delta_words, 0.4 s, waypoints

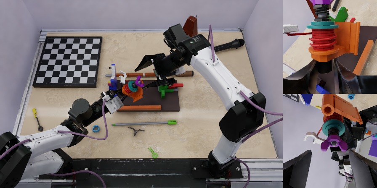R -2 698 443, -64 77 0, 36 30 -88, 67. L -79 786 431, 79 0 61, 55 45 -70, 25. Camera 957, -1 88 48, 100 1 0

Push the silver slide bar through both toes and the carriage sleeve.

R right 35 up 20 near 10 tipnear 3 cw 3 tipright 4 open 1 L near 2 tipaway 1 tipright 1 close 12
